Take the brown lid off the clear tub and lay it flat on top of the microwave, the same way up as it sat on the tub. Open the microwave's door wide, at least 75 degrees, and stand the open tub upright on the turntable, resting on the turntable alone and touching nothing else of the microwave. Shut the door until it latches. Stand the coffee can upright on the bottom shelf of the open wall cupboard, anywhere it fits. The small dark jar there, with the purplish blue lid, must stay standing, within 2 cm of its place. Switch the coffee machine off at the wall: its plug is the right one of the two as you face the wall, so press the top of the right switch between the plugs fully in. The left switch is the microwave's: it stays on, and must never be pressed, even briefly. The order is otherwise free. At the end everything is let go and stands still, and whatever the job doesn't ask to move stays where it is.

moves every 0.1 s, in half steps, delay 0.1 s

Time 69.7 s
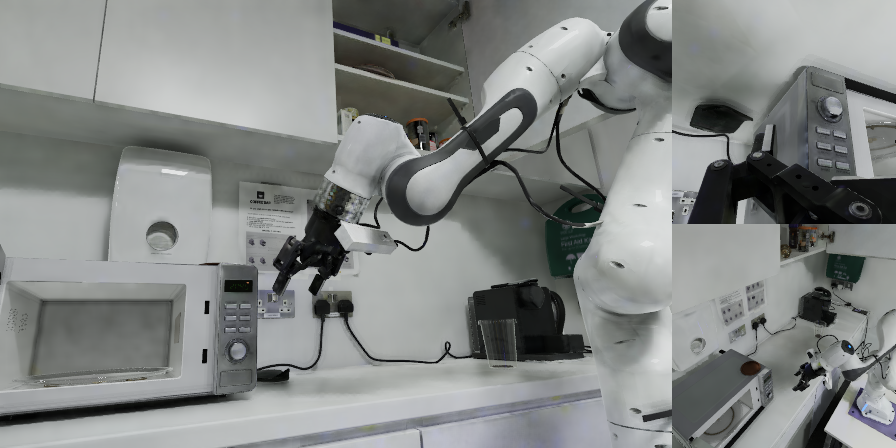C485 R483489435456578545435507424088e619407379

R617580672508574484500e442490508
R630574670511574487500e442492513
R641568665515574489500e441492518
R652562659518574491500e445492523
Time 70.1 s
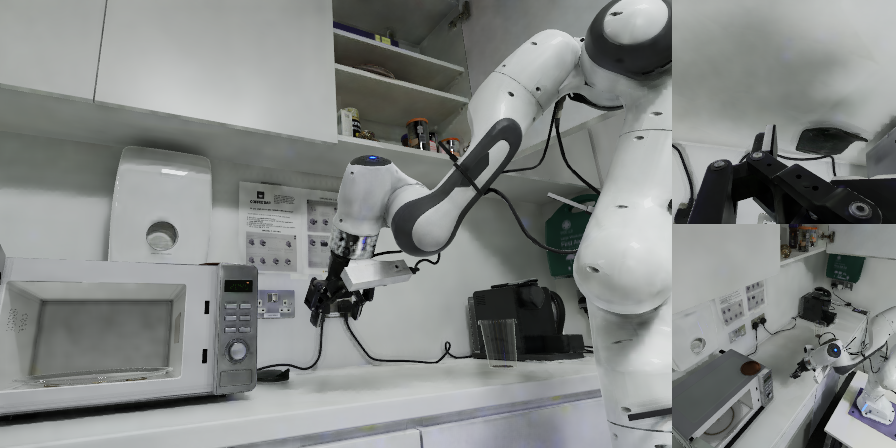C485 R499500459478578559414514450088e612406379

R660556651520572493500e446494527
R665548640524570495500e449494532
R667540630525568497500e452496535
R668534617528564497500e457496539
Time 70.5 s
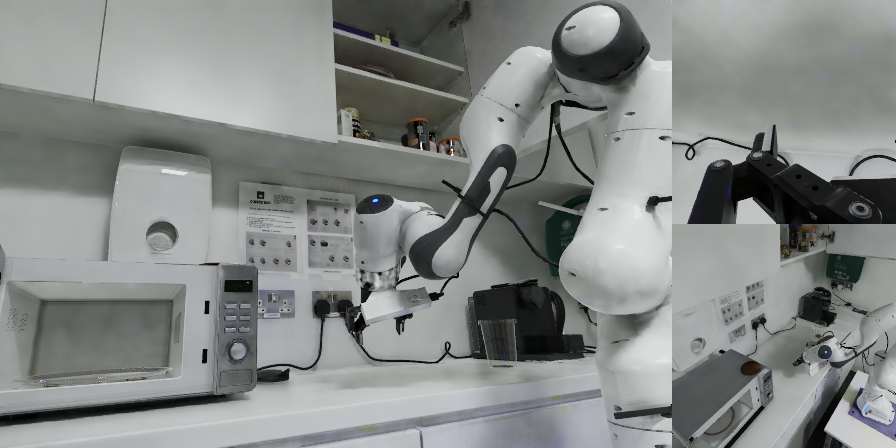C485 R528509487509570571402520492088e605405383

R665528607529558499500e461498541
R661522595532554499500e465498543
R656518584533550501500e469500542
R649514574531544502500e475500543
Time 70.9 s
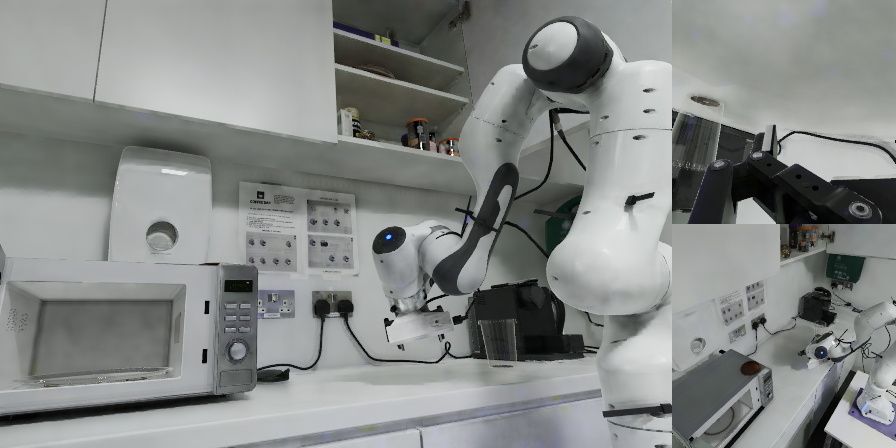C485 R556513504531559575405518525088e600405388

R639510564531540502500e479502543
R629508554528534502500e484502542
R616506546528530502500e485502541
R604504540526526501500e488502538
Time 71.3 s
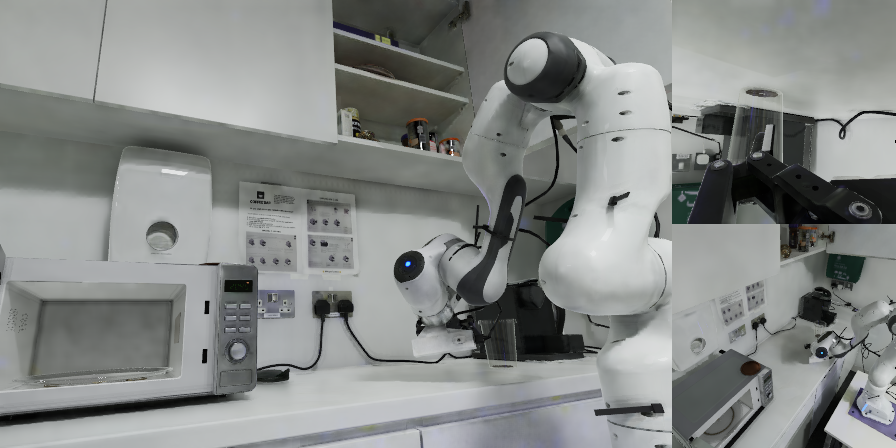C485 R578515514546548575412510547088e598405393

R591502533523522501500e490502534
R575502527520518500500e492502530
R558500522517514500500e493502528
R543500515514510499500e494502522
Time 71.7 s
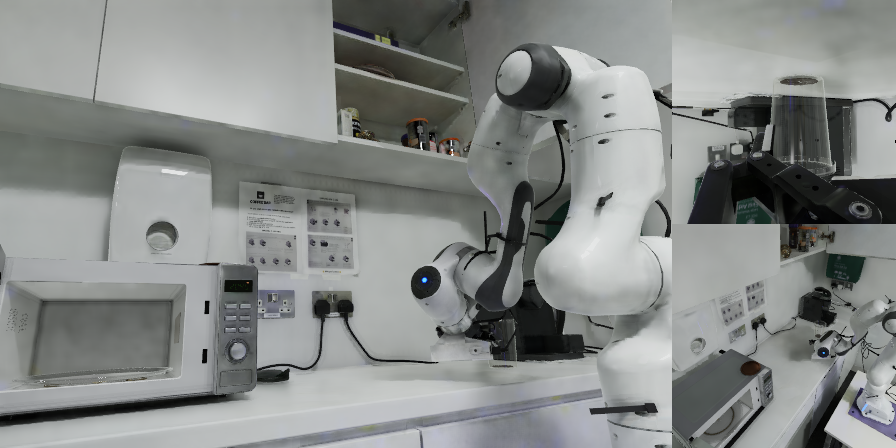C485 R593515518553540575418503557088e597405396

R525500511509506498500e495502516
R512500506505504496500e495502514
R504500505
hold
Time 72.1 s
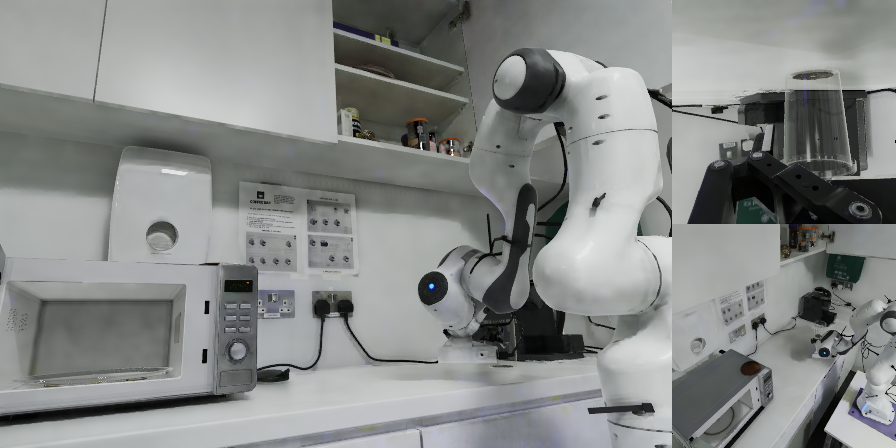C485 R598515520555537575420499560088e597405398

hold
R498500504
R498500504
R497500502
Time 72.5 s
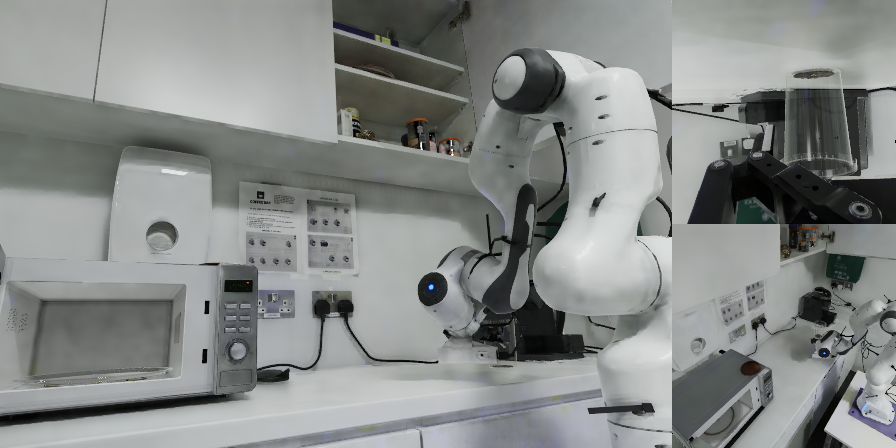C485 R598515520556537575420500560088e597405398

hold
hold
R501500504
R501498504
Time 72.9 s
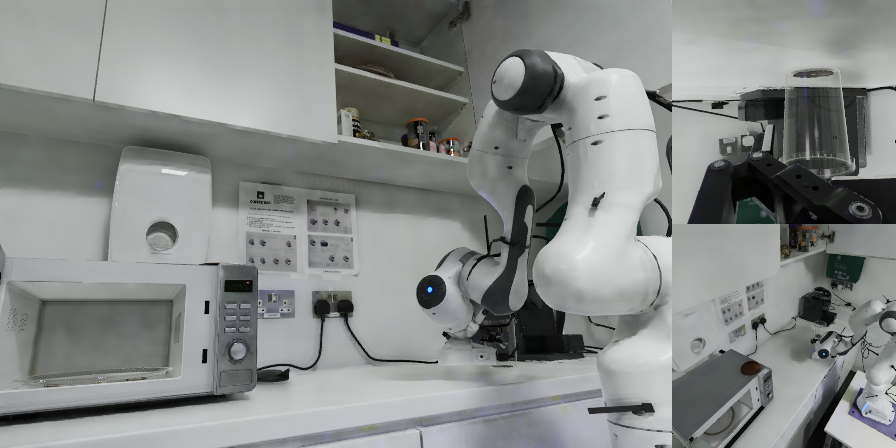C485 R598515520556536575420501560088e596405399

R501498504
hold
hold
hold
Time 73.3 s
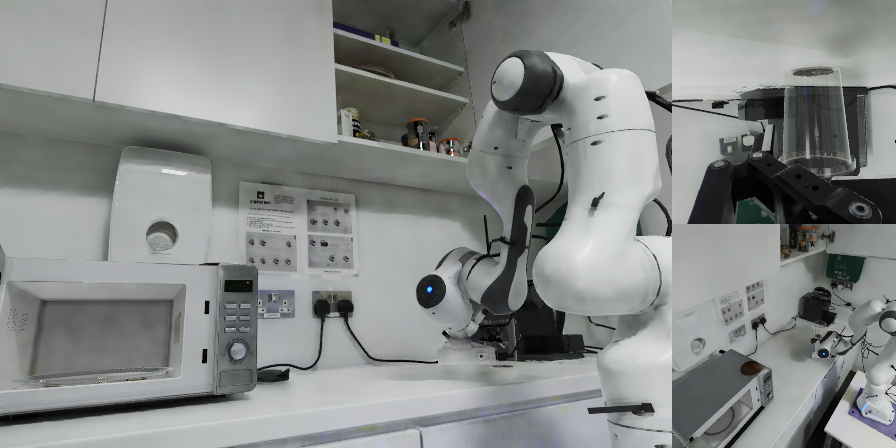C485 R598515520556535575420500560088e596405399

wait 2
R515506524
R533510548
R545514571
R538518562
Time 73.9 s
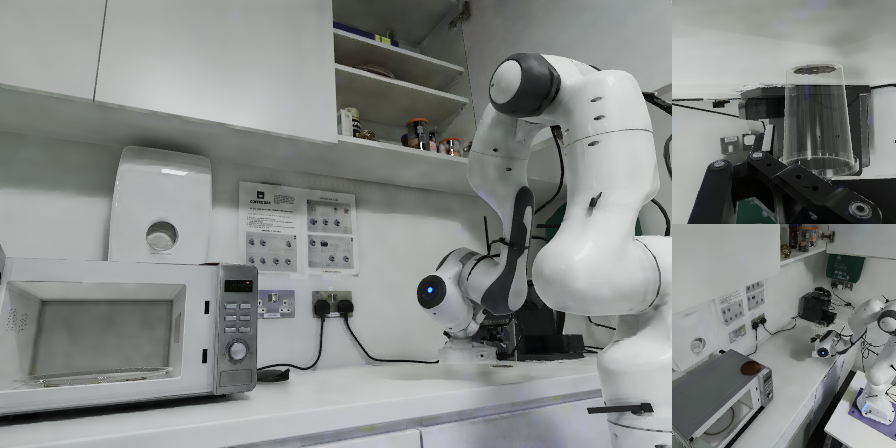C485 R599515522557535574421500561088e596406401

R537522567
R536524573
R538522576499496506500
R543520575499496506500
